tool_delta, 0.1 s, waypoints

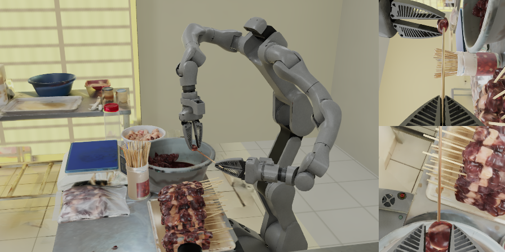R 22 669 1581, 9 98 -16, -88 0 -48, 31. L 116 680 1410, -94 1 35, 1 100 0, 2. Camera 905, 0 34 94, 100 0 0

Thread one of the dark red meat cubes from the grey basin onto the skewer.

R510500501500500500498 L499499500500501500498
